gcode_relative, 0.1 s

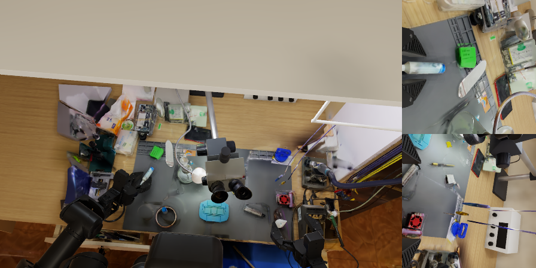R 273 -333 186, 79 24 -56, 30 -96 1, 108. L 416 218 19, 66 -33 -68, -44 -90 0, 36. Camera 47 -31 1275, 43 2 -90, 9 -100 2

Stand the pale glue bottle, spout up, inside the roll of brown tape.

T2 G91 G1 X0.0 Y0.0 Z0.0 A0.0 B0.0 C0.0 S0.1
